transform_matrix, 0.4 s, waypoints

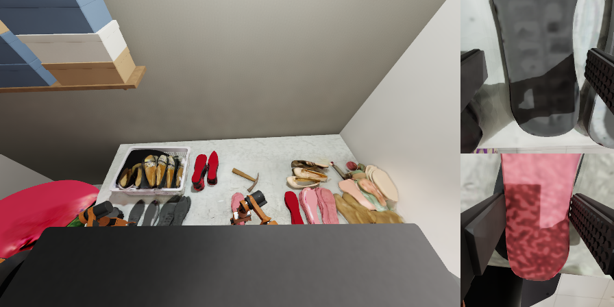R 280 -58 50, 4 0 -100, 20 -98 1, 47. L 260 586 31, 8 0 -100, 3 -100 0, 70. Base. Camera 56 2 1016, 60 -1 -80, -1 -100 0
right matrix: 0.979 0.199 0.043 0.280 0.199 -0.980 -0.002 -0.058 0.042 0.011 -0.999 0.050; gripper: 0.047
left matrix: 0.996 0.034 0.079 0.260 0.034 -0.999 0.005 0.586 0.079 -0.002 -0.997 0.031; gripper: 0.070
base: 0.000 0.000 0.000

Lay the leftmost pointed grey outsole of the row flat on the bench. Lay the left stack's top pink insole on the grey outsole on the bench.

right matrix: 0.979 0.199 0.043 0.280 0.199 -0.980 -0.002 -0.059 0.042 0.011 -0.999 0.045; gripper: 0.041
left matrix: 0.994 0.070 0.080 0.264 0.069 -0.998 0.005 0.584 0.080 0.000 -0.997 0.026; gripper: 0.073
